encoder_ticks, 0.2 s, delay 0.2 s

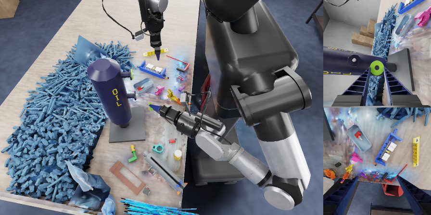R joints -33 -85 21 -126 -90 94 -42, 261 -318 207, 0 0 -100, 0 -100 0, 103. L joints 19 42 -34 -141 -6 17 140, 294 37 205, 71 -66 -24, -40 -9 -91, 37. Camera 278 469 887, -3 -53 -85, -100 5 0
1671,1077,2284,612,1030,3121,1574,103,2267,2528,1658,441,1976,2240,3637,37

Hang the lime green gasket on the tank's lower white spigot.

1671,1077,2284,612,1030,3121,1574,103,2255,2432,1643,466,1783,2168,3655,0
